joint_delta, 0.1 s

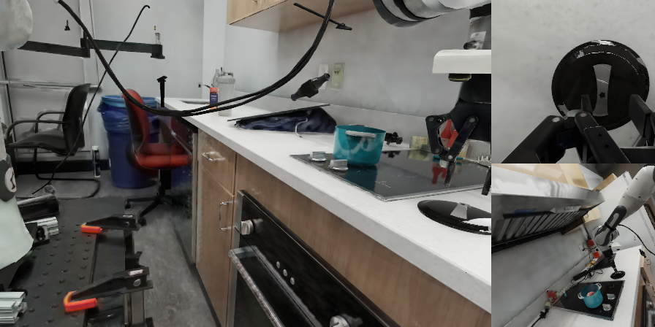R joints -28 35 10 -87 -7 122 -41, 663 -238 50, -1 0 -100, -42 91 0, 41. Camera 204 -479 170, 39 88 -27, 92 -38 6

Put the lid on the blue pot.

R499514499497497518499500
